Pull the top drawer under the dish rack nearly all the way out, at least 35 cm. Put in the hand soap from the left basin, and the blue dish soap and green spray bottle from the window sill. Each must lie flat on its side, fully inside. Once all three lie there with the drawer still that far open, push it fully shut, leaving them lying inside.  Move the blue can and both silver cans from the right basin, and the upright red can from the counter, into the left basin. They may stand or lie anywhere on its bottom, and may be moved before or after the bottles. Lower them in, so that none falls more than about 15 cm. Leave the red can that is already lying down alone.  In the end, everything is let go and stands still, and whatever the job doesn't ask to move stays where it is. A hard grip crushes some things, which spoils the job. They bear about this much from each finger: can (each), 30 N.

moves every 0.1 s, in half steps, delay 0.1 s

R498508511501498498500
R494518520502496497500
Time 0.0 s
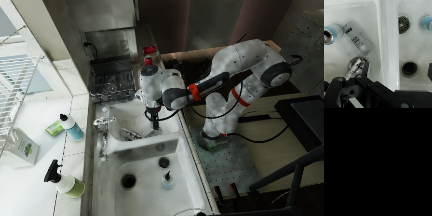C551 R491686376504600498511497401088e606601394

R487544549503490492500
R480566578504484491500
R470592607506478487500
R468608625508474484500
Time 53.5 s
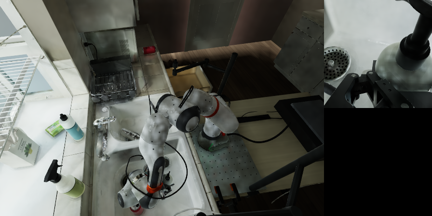C551 R513764323570557542551500414064e516638360

R513446506503502495490
R516462505502504494490
R517468504503504492490
R513470502503504492490
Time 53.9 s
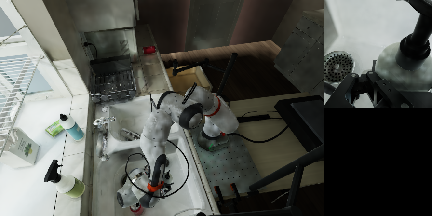C551 R513760324569558543552501415064e518634361

R513470499502504494490
R509472497502504494490
R507478497
R504486498
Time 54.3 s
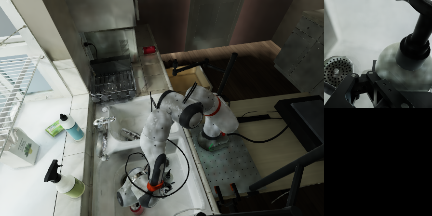C551 R514757324571556542551500414064e518634361

R501496498
hold
hold
R500504500
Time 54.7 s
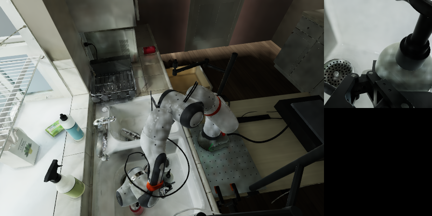C551 R515756324572555542551500414064e519633361

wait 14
R493486500497500501490
R489472502494498501490
R479428510488496500490
R469388518482492498490
R459340526478490497490
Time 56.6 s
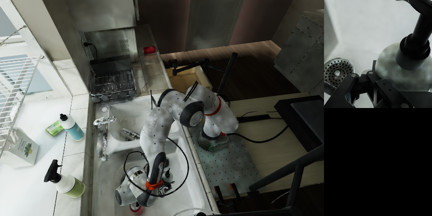C551 R513753325572556541551497414064e520631363

R454310530474490500490
R452296533471488500490
R455294535469488499490
R457298536469486499490
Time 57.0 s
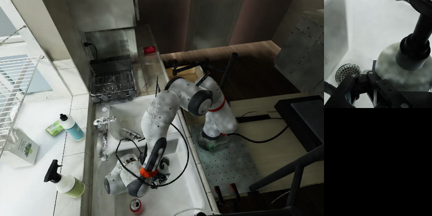C551 R505728329572559537555485418064e527620369

R457306536469488499490
R453326550471488500490
R450344565473490501490
R445378598474492502490
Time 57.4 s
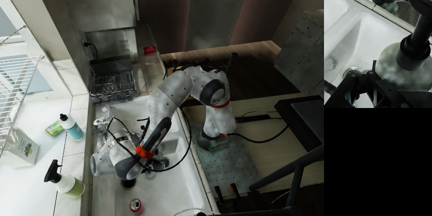C551 R497696336570564532560472425064e538610376

R439406625478496505490
R434432655481496507490
R430446675485496509490
R429452683486496510490
